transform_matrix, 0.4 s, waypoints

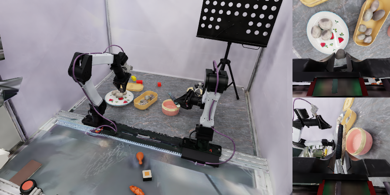R 246 -119 103, 30 94 -17, 33 -27 -91, 32. L 243 250 126, 37 -9 -92, -14 -99 5, 38. Camera -778 -256 817, 79 26 -56, 32 -95 0
right matrix: 0.898 0.326 0.296 0.246 -0.212 -0.271 0.939 -0.119 0.386 -0.906 -0.174 0.103; gripper: 0.032
left matrix: 0.918 -0.137 0.371 0.243 -0.109 -0.990 -0.094 0.250 0.380 0.046 -0.924 0.126; gripper: 0.038

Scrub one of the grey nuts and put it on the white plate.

right gripper: 0.000
left matrix: 0.920 -0.147 0.364 0.242 -0.117 -0.988 -0.104 0.251 0.375 0.053 -0.925 0.130; gripper: 0.000
